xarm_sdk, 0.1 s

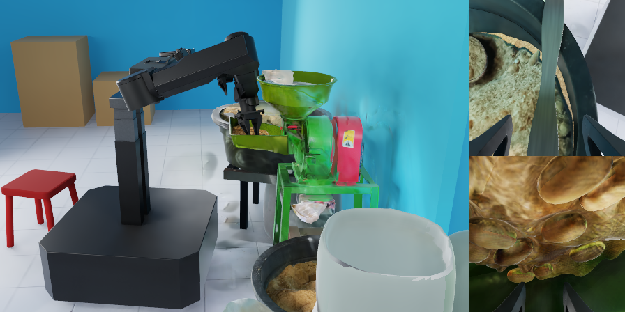R 365 -28 625, 22 -33 -92, 88 47 4, 27. L 239 397 692, 25 -51 -82, -90 -43 0, 54. Camera 488 -1762 1181, -10 93 -34, 99 11 0
right.set_servo_cartesian([364.9, -28.2, 625.2, 177.4, 22.9, 116.9])
right.set_gripper_position(234)
left.set_servo_cartesian([239.2, 397.4, 692.1, -179.8, -34.6, -64.4])
left.set_gripper_position(460)

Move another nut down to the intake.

right.set_servo_cartesian([366.8, -30.3, 622.5, 177.4, 23.5, 116.4])
right.set_gripper_position(225)
left.set_servo_cartesian([239.1, 397.3, 692.0, -179.9, -34.6, -64.3])
left.set_gripper_position(470)
